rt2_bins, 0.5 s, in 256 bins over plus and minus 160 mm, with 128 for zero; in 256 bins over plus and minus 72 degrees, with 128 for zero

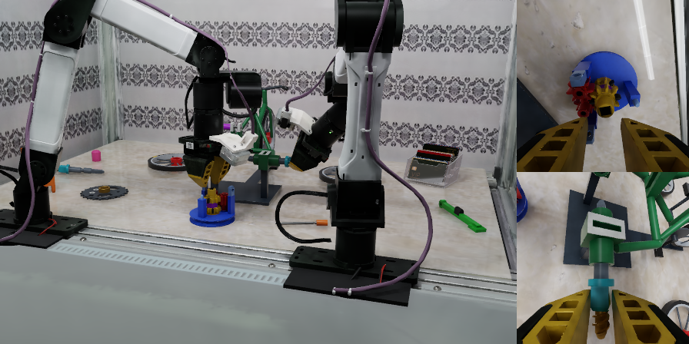R 295 -131 95, 25 66 -71, 92 5 38, 17. L 152 7 80, -2 0 -100, -93 36 1, 27. Camera -865 -412 398, 92 29 -27, 30 -95 1

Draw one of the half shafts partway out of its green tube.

0 129 121 128 128 128 128 255 131 137 132 128 128 145 142
